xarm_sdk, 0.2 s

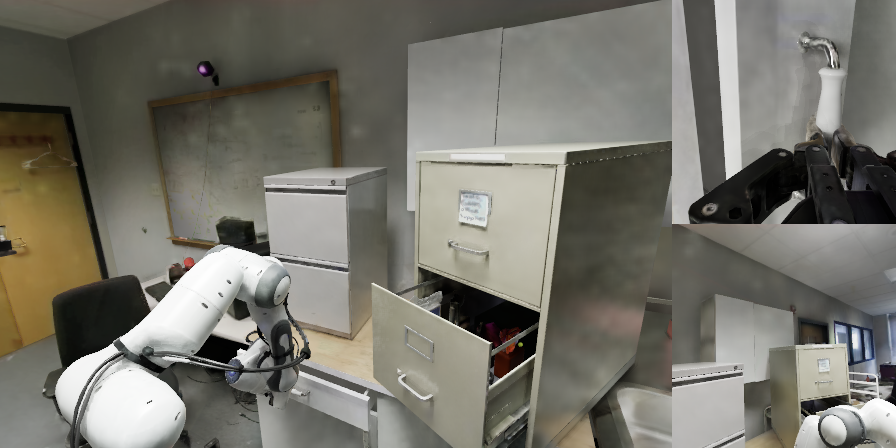R 585 192 -83, 69 4 -72, -72 -5 -69, 13. Camera -171 -547 806, 81 53 -24, 54 -84 -4
arm.set_servo_cartesian([584.8, 191.8, -82.6, -136.1, -0.5, -86.6])
arm.set_gripper_position(122)

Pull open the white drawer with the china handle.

arm.set_servo_cartesian([483.0, 185.6, -81.0, -140.3, 0.0, -87.1])
arm.set_gripper_position(4)
